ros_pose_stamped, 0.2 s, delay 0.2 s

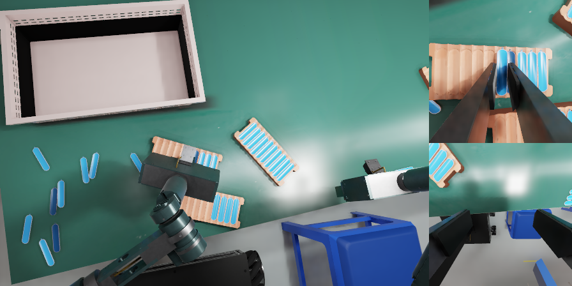R 421 -426 116, -2 -2 -100, -1 -100 2, 80. L 543 -62 35, 36 -24 -90, -40 -91 8, 13. Camera 444 3 797, 17 -17 -97, -15 -98 15
right_pose: {position: {x: 0.4208, y: -0.4263, z: 0.1163}, orientation: {x: 1.000, y: -0.004, z: -0.011, w: 0.010}}
right_gripper: {position: 0.0800}
left_pose: {position: {x: 0.5434, y: -0.0616, z: 0.0350}, orientation: {x: 0.956, y: -0.191, z: 0.205, w: 0.082}}
left_gripper: {position: 0.0127}

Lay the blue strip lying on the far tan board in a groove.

right_pose: {position: {x: 0.4208, y: -0.4264, z: 0.1163}, orientation: {x: 1.000, y: -0.004, z: -0.011, w: 0.010}}
left_pose: {position: {x: 0.5437, y: -0.0605, z: 0.0337}, orientation: {x: 0.957, y: -0.190, z: 0.205, w: 0.080}}
left_gripper: {position: 0.0112}
